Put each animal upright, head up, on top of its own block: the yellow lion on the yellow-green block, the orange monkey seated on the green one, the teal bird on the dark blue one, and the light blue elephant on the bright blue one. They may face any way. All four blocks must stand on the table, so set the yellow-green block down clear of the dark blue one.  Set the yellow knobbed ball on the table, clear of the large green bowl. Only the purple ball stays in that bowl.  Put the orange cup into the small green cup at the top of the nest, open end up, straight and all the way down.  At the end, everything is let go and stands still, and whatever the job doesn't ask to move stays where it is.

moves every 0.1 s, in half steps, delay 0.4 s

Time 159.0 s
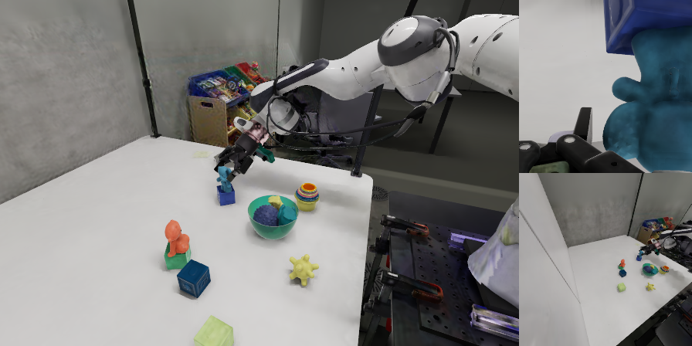C530 R466615443438561450558493419087e588520406

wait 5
R505474504
R508450506
R516424508503504500500
R525406505504506498500
R540420483510516490475
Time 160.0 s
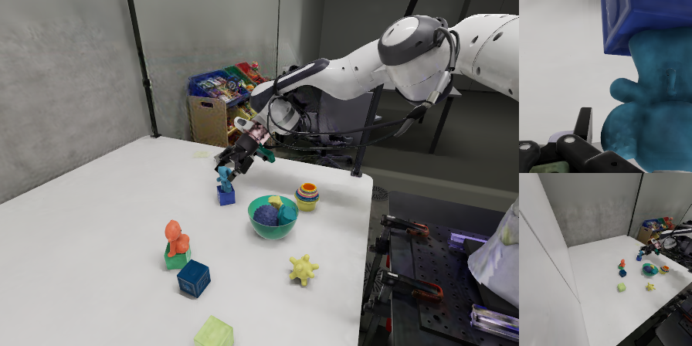C530 R466615443439561450558492419087e588519406

R553442464518528484475
R564468441521536478479
R574486426522540474489
R582492423523542469500
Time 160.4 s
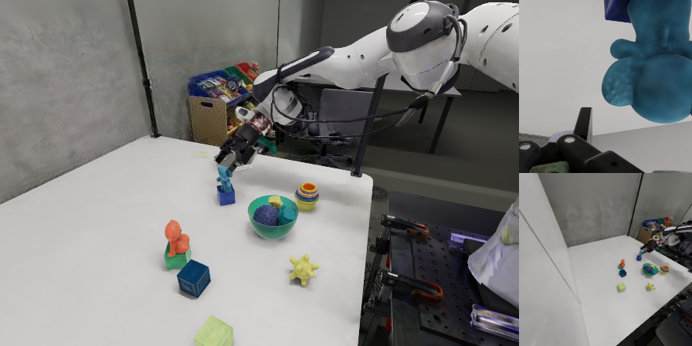C530 R468605445438562452557493418086e592512407

R585492425524544468500
R587490432524544468500
R588488441524544465500
R584484445524544465500
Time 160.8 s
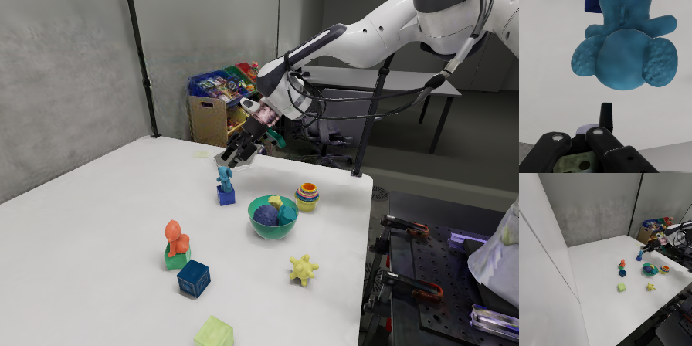C530 R474600439437571468542497409062e599493405

R576478449524544465500
R569472451524544465500
R563468449521544465500
R556466451518544468500
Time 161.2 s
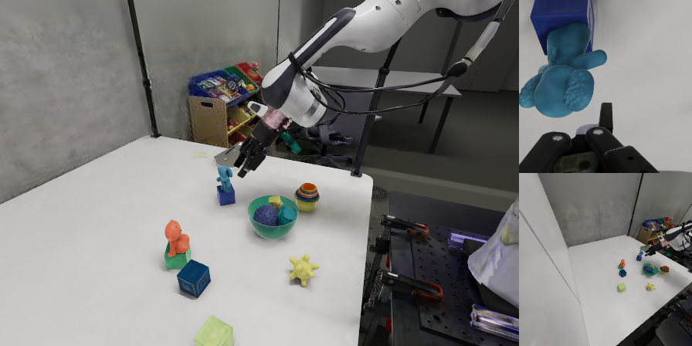C530 R485601428444582487523500403062e597476396

R535462464515532482500
R529466465514530483500
R521476478510522488500
R529488475508526484500
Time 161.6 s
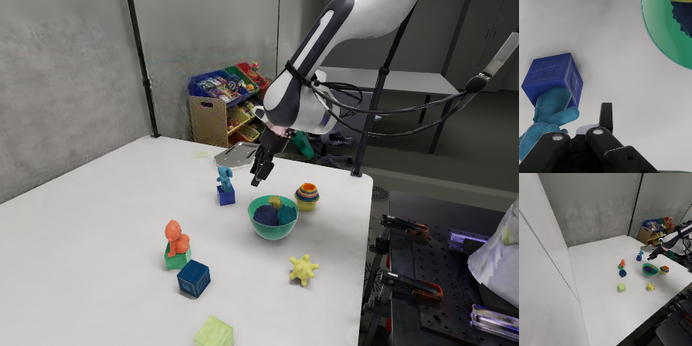C530 R497602419461592504503506400062e586463378

R516490472506520487500
R520492460506522484500
R510492466503516487500
R522494458505522481500
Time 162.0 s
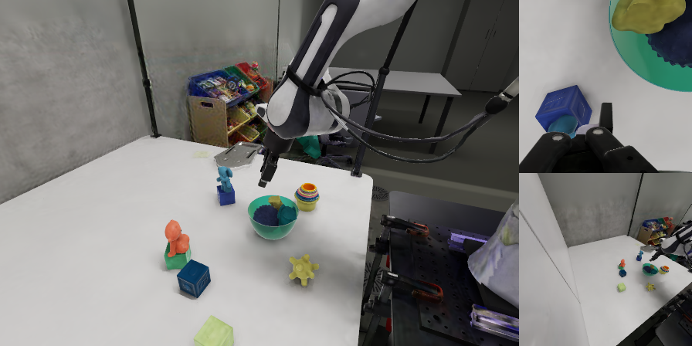C530 R503599414472595515489513401062e578456359

R530496452505526475500
R537508445504532470500
R532520443505532473500
R518522460505524478500
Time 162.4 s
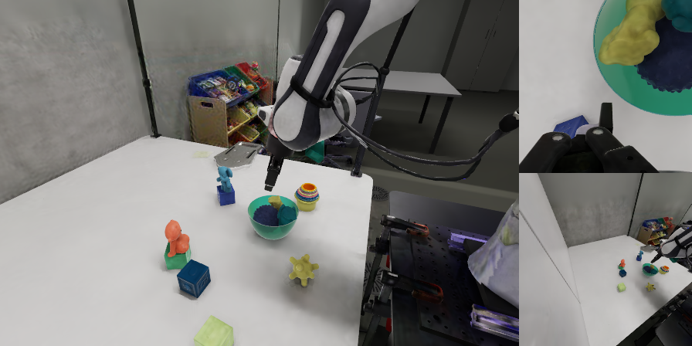C530 R508599409483596520478516404062e574454347

R506534487507514485500
R496538507509508489500
R492540516506504492500
R483536514507500495500
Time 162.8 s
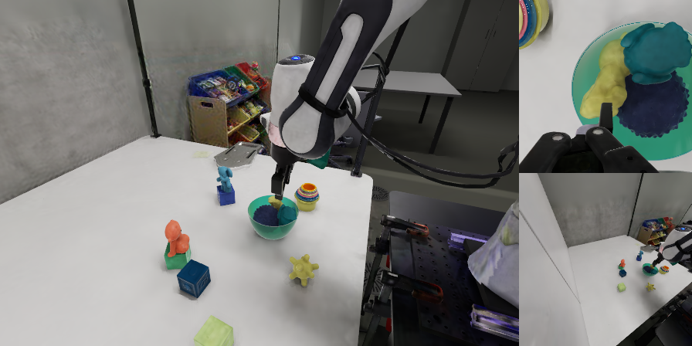C530 R517601400500598520464518408062e572453335

R474532512505500497500
R465528510
R460526511
R459526512
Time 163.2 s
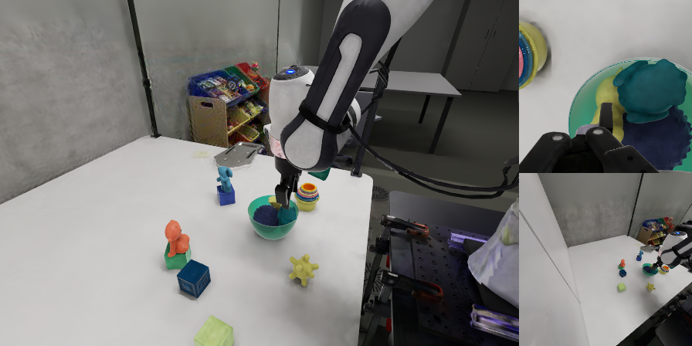C530 R522606398508598521459522411062e569456331

R459526515503496503500
R458524517505496504500
R456520516505496504500
R456516513503494505500
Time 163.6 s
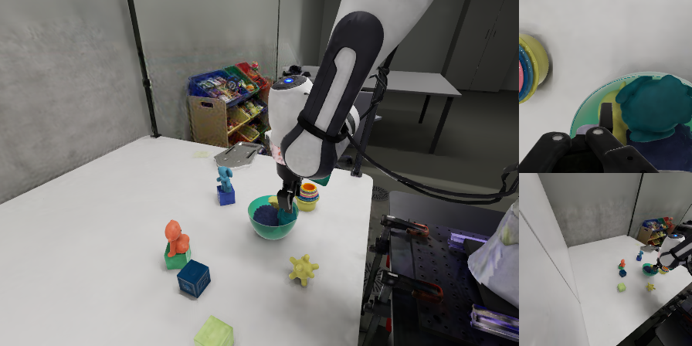C530 R523609398510597521459523412062e566458331

R455512510503494505500
R455510510503494505500
R457508511503494505500
R458508510505494504500
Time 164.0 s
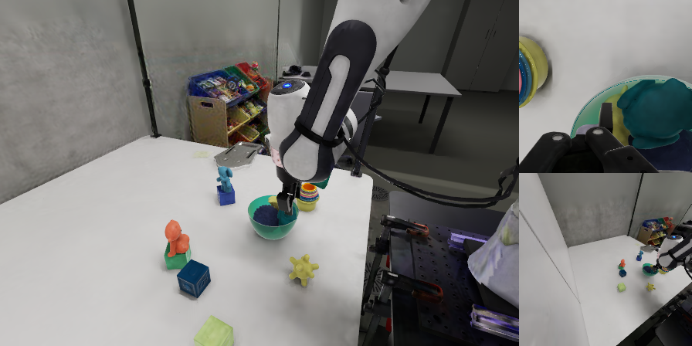C530 R524611399511597521458523412062e564460332

R464508509503494503500
R478506508502494501500
R488504505
R497502503
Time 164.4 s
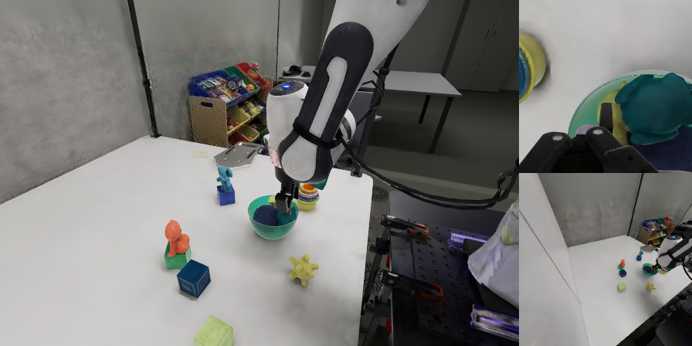C530 R522612399510597521458523412062e564460332

hold
R503496500
R503496497
R503496497
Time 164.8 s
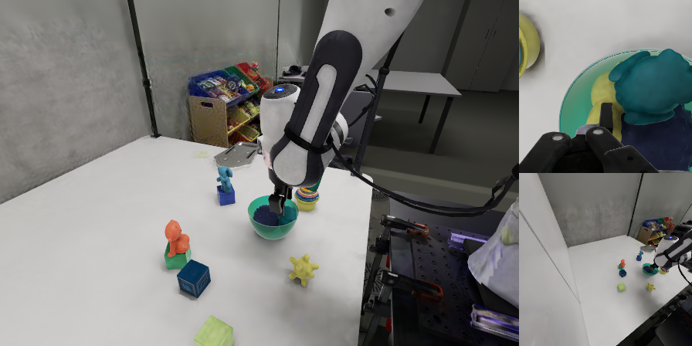C530 R518613400509597522460524412062e561463331

R501496496
R501496496
R501496496
R501496496
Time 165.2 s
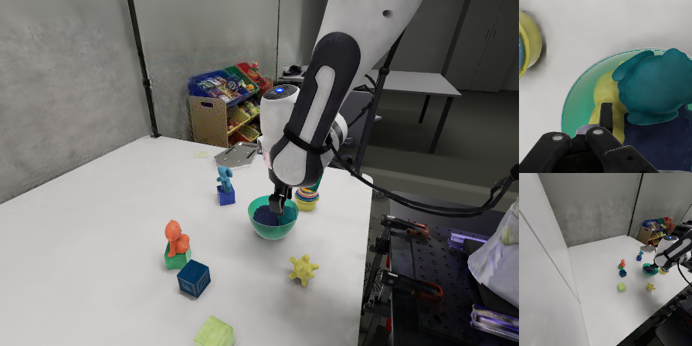C530 R518613401508597522460524412063e561463332

R501496496
R501496496
R501496496
R503496497
R505498497
R505500497
R507500498
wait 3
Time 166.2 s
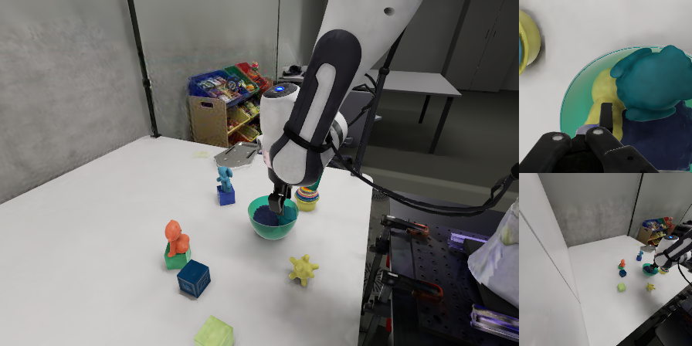C530 R518613400508597522460524412062e562462332

hold
hold
R496508502500494497500
R495518503498488493500
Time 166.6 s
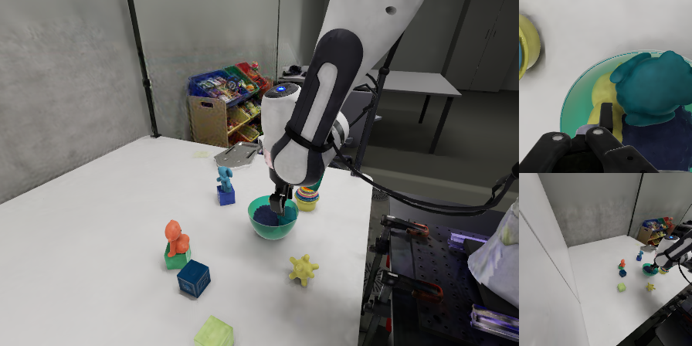C530 R518613400508597522460523412062e562462332

R495534509498488493500
R496544515499490494500
R495544519502494494500
R494546523504496495500
R492546522505496497500
R491544521505496497500
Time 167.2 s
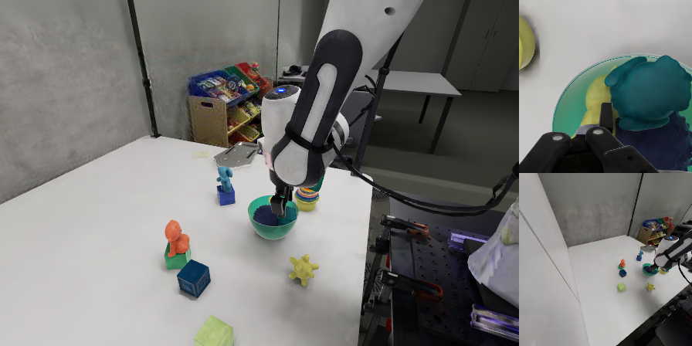C530 R519614399509598520463522410062e561463333

R492542519
R492538519
R496534517
R500532516
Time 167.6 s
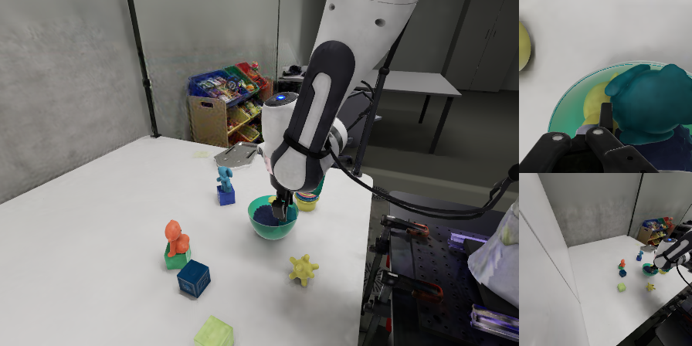C530 R519618400509598520465522409062e559465335

R501530514
R500528513
R498524512
R497522510
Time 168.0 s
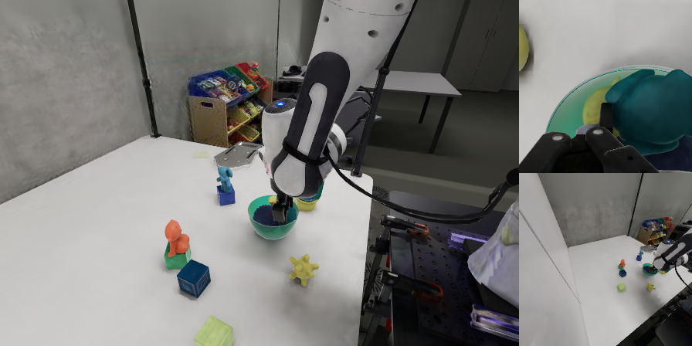C530 R520621400510597520465522409063e558467336

R497520510
R495520509
R495518509
R495514509
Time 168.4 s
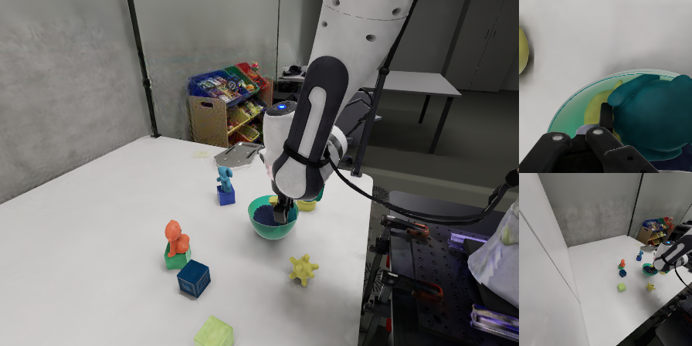C530 R520622401510597521466523409063e557468337

R495508506
R496502505
R497498500
R498494499
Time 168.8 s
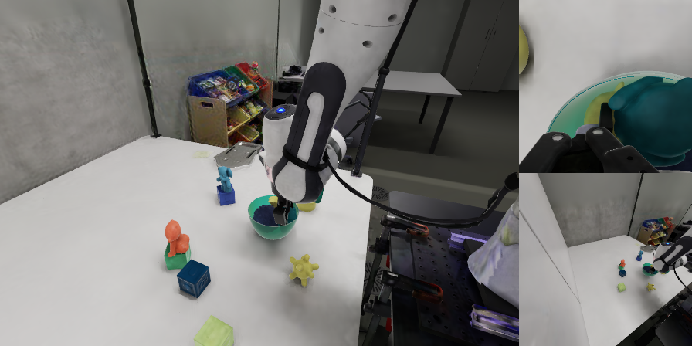C530 R520624401510597522466524409063e556469337

R500494497
R503494497
R503496497
R503494497
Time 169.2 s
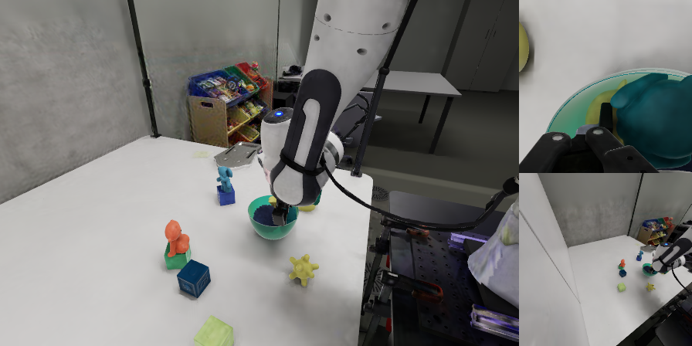C530 R520625402511597522466525409063e554471337

R503496497
R503496497
R503496497
R503496497
R503496497
R503496497
R503496497
R504498498
R504498498
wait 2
R500500500500500500460
R500500500500500500460
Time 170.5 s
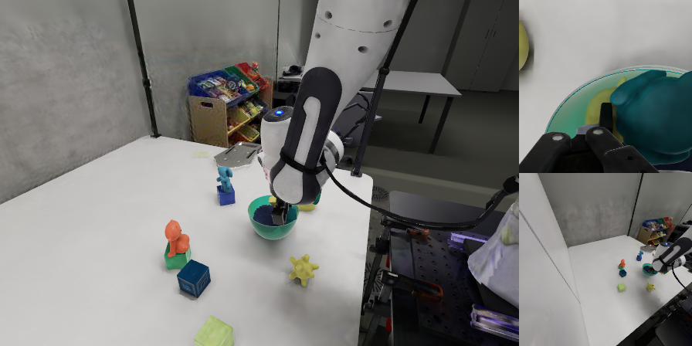C530 R520625402510597522466524409063e555471337

R500500500500500500460
R500500500500500500460
R500502500500500500460
R500502500500500500460
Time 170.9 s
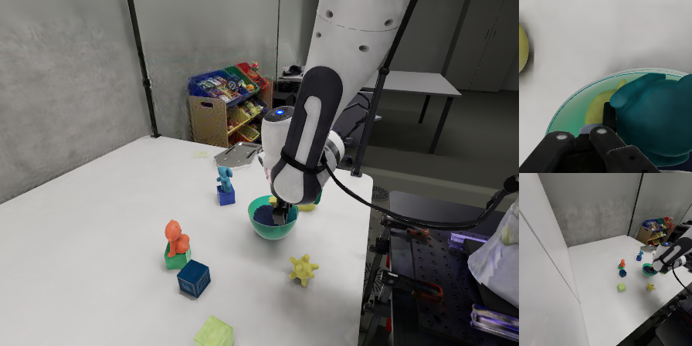C530 R520625402510597522466524409054e555470337

R500502500500500500460
hold
hold
hold
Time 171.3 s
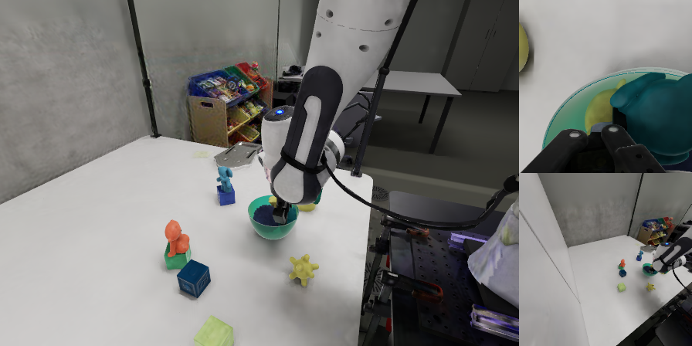C530 R520624402510597522466524409048e555470337

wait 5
R506476499
R508452499
R508420496
R506394492500502500490
R499372470501510506490
R494360448501520511490
R488390423502532520490
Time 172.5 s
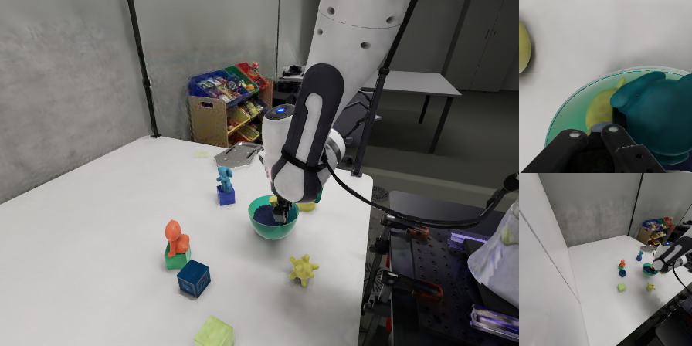C530 R520623402510597522466524409048e557468336

R488426405502540523490
R488468399505546525490
R485494405510548526490
R480510414515548526490
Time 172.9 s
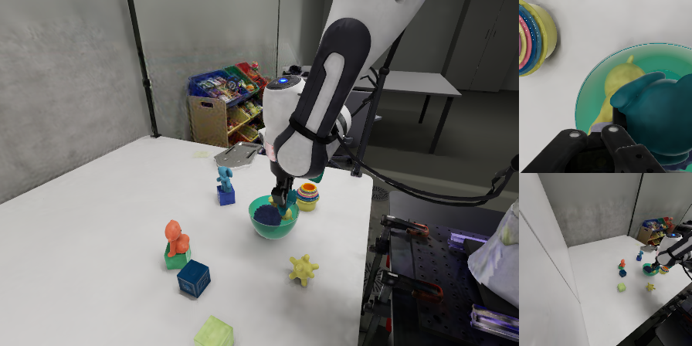C530 R518606401507597524461525411048e565459330

R475520420518550525490
R472526427522550526490
R468532435526550524490
R466536441531550523490
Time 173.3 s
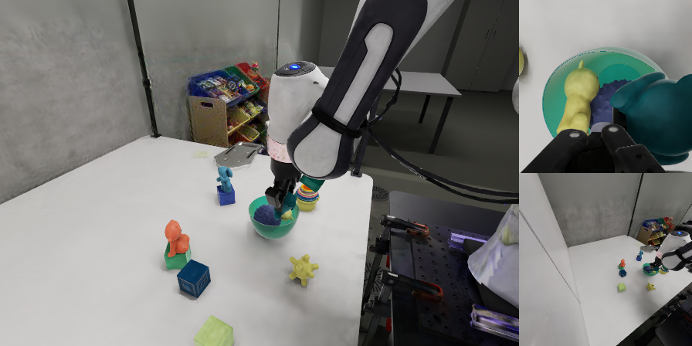C530 R516601386500597524440520422048e573453322

R463538444533550522490
R457538446536548522490
R447536445537548521490
R443536443539548519490
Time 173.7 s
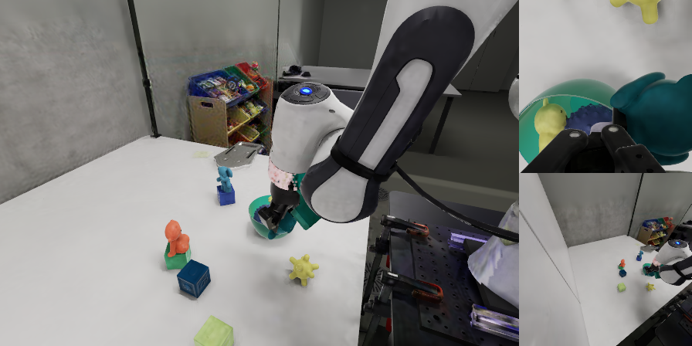C530 R514605371496595530422515440048e573457308

R439534442539548519490
R438534441540546518490
R436532439543546517490
R436532439543544514490
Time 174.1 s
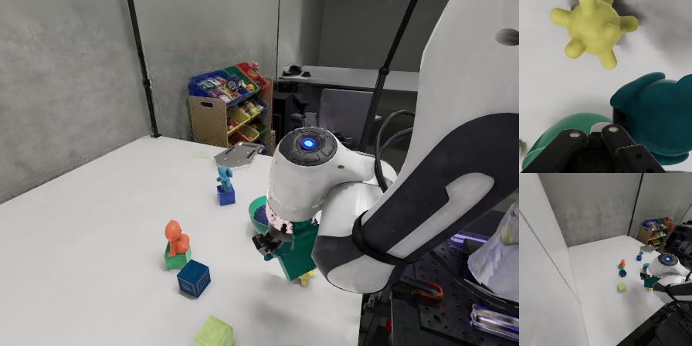C530 R513612359497591542408515463048e573469287

R437530445540540515490
R443520463532530511490
R448522481526520509490
R455524491519514508490
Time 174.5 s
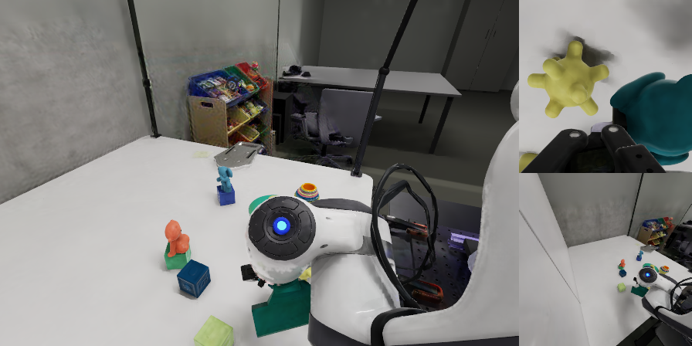C530 R510619347505584554402514488048e579487268

R461524494516510506490
R467518493512506505490
R471518491509504505490
R475518492506502505490
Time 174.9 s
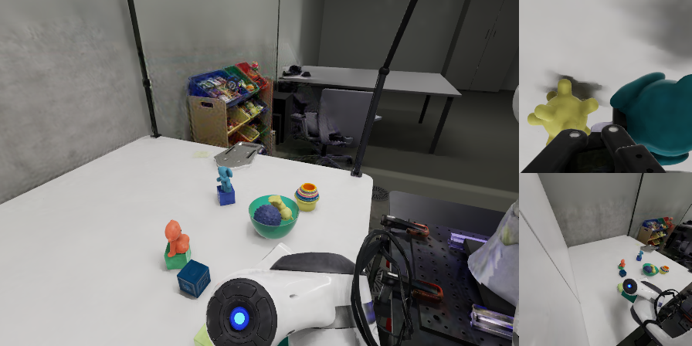C530 R506625340512577563401512504048e583502260

R478520492505502504490
R478518492505502504490
R476518491505502504490
R476518491503502505490
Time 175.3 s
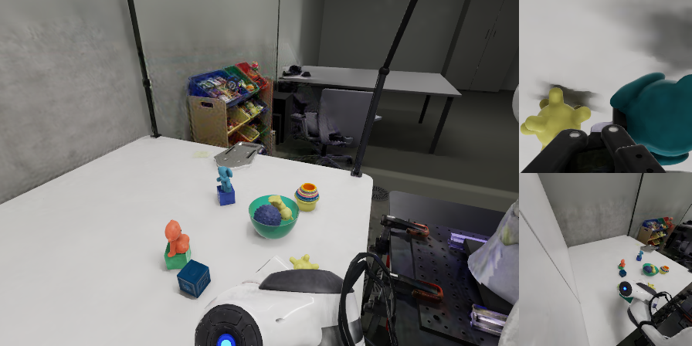C530 R505628340513574566401510507048e582508260

R476518491
R476512491
R476508491
R476504491
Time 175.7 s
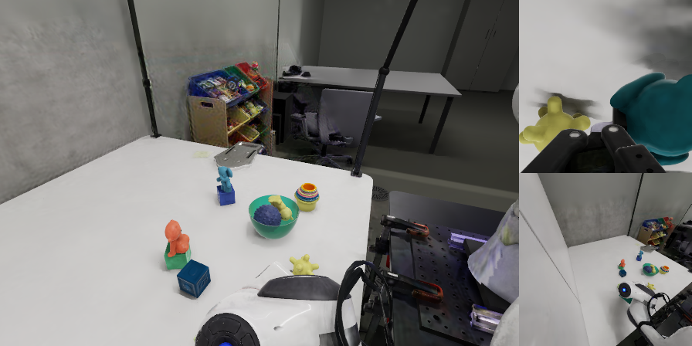C530 R505631340513574566401511508048e581510260

R476504491
R479502493502500504540
R485500496503500503540
R492498501503500500540
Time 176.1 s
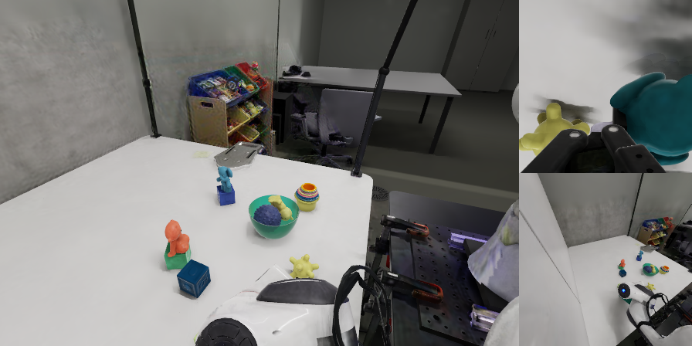C530 R505632340513574566401511508048e580511260

R497496503503500500532
R500494503501500498522
R502494504501500498513
R502494501
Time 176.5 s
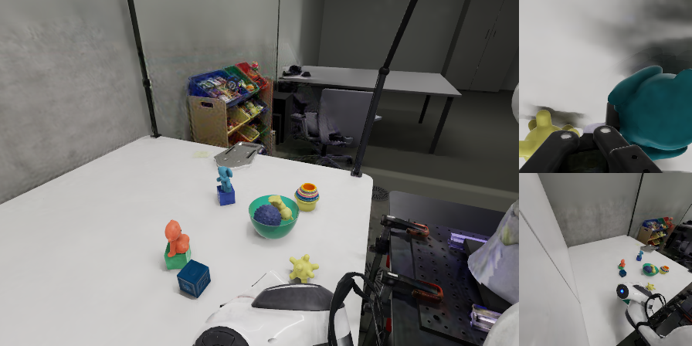C530 R502633339512574566401508508060e580512260

R503494500
R501496498
hold
hold
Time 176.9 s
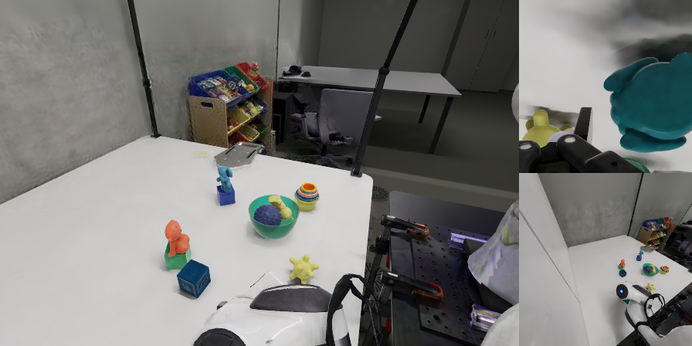C530 R502633339512574567401508509087e580513260

hold
hold
hold
hold
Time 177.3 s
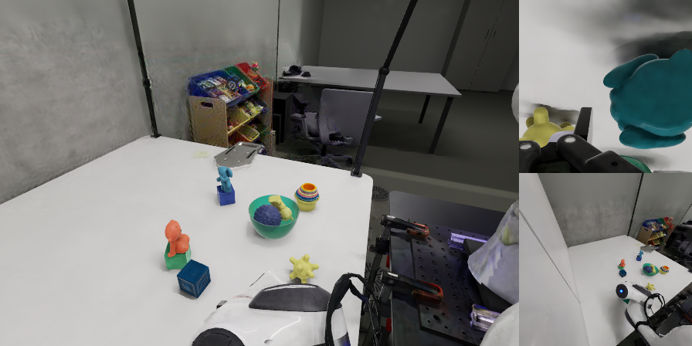C530 R502633339512573567401508508087e580513260

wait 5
R501474496
R501448493
R499436492487500500483
R504434493473498498483
R508454499456498497486
R507474504444498498500
R503490505436498499500
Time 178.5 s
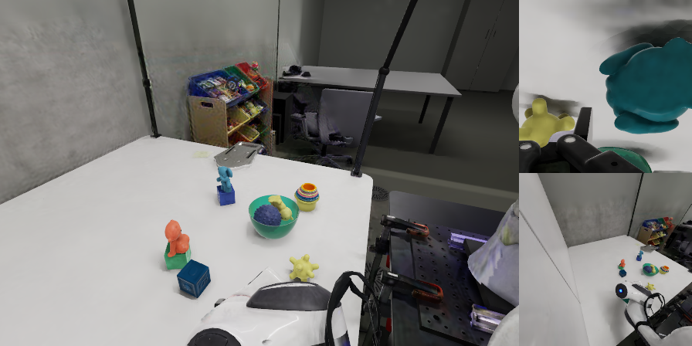C530 R500629339511573568401508508085e581511260

R500500503433496499500
R498502499432496501500
R496500492432496501500
R495498491433496502500
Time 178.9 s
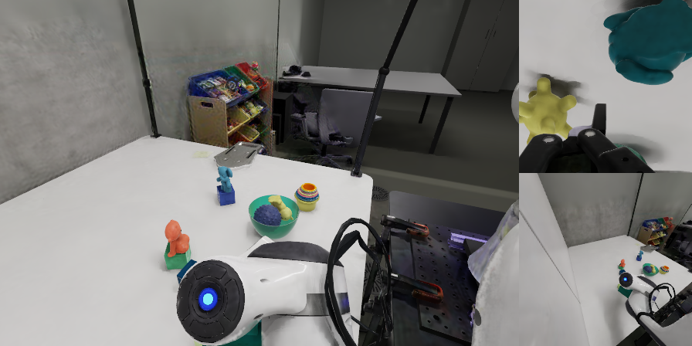C530 R500622340512582557401511506070e578499265

R493494489433496502500
R492494491436496502500
R492494491438496500500
R490494490439496499500
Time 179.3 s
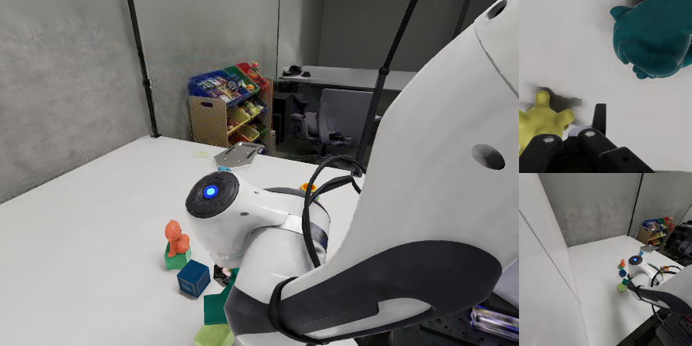C530 R500623343515594530401516501070e567484281

R486496491439496499500
R485500493440496497500
R483502496440496497500
R481506498441498496500
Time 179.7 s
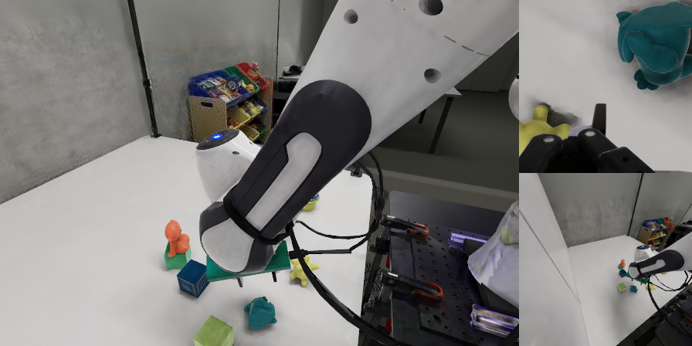C530 R500622345517599501402517495070e559474300

R480508499441498496500
R480516502444498493500
R479524503445498491500
R485542493457498493500
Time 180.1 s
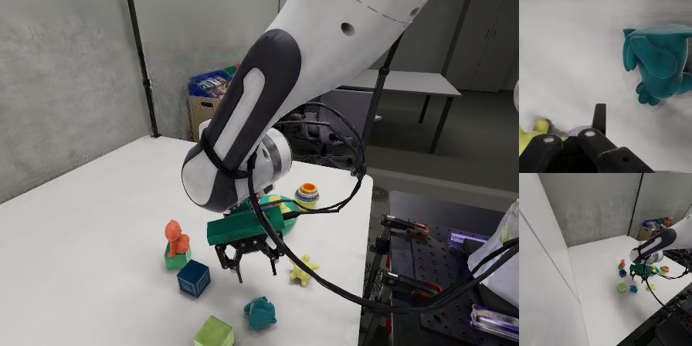C530 R500620346521594473403518487070e555473317

R488556483470498496500
R492562472480498496500
R493560468486498499500
R492550472490500500500
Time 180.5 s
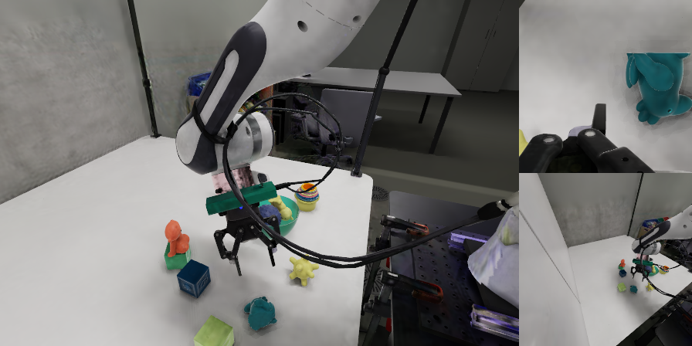C530 R500616347526582448404518481070e550477330

R492544478492502501500
R494540482494502501500
R497540482494504501500
R497540482
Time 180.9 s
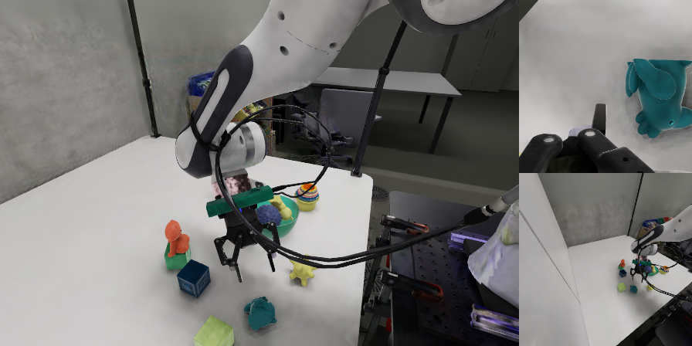C530 R500621345528575441404518478070e547483335

R497538485
R496534489
R494532492
R492530494
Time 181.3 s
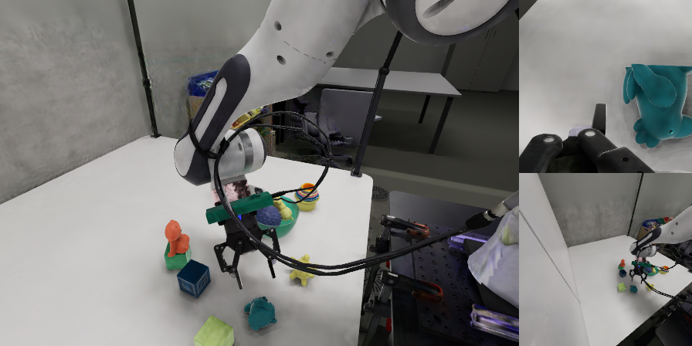C530 R500623343529574439405519477070e546485335

R492530494
R495528496
R496522499
R496514502
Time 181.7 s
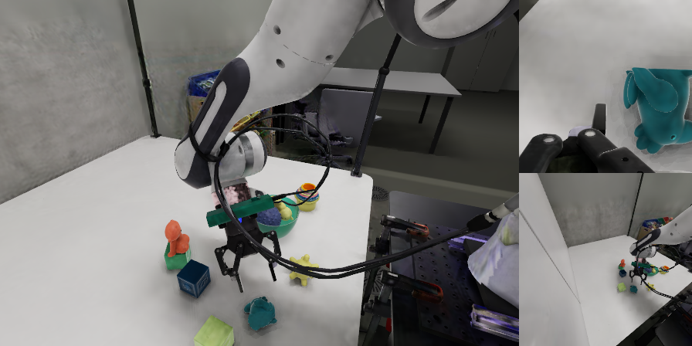C530 R501624342529574439405519477070e546486335

R496504502
R496498502
R497494500
R500494500
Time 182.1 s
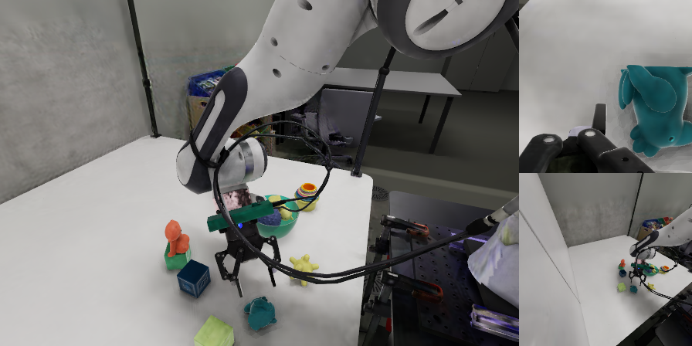C530 R500627341528573437404518478070e545488336

R503496500
R503496500
R503496500
R503496500
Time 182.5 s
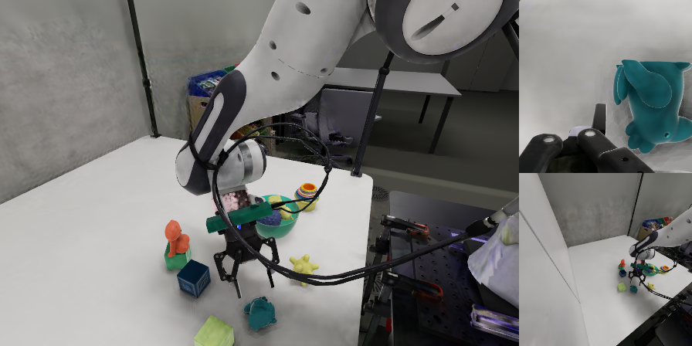C530 R500628342528573438404517478070e544489336

R503496500
R503496500
R503496500
R503496500
R503496500
R503496500
R504496498
R504496498
R504498498
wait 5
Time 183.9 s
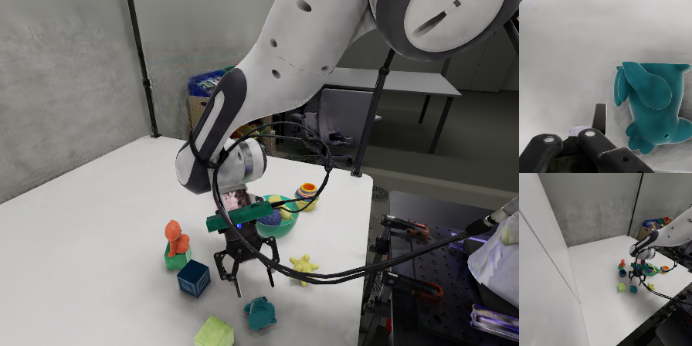C530 R500627341527573438404517478070e545488336

R508506494506504499500
R516510487511508499500
R520522475511508499500
R520526467508508499500
R513522469506506499500
R509522474
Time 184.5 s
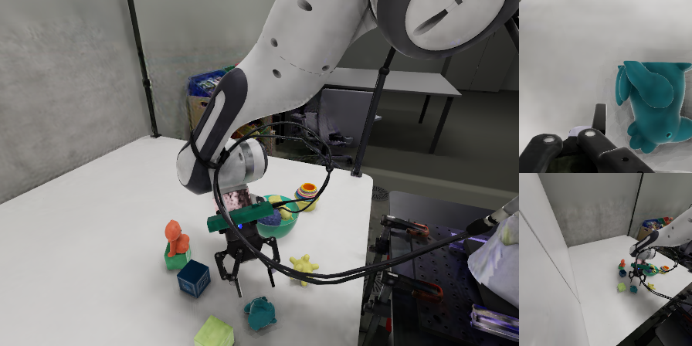C530 R500628342527574438404518479070e545488335

R504520480
R501520483
R500520487
R499520489
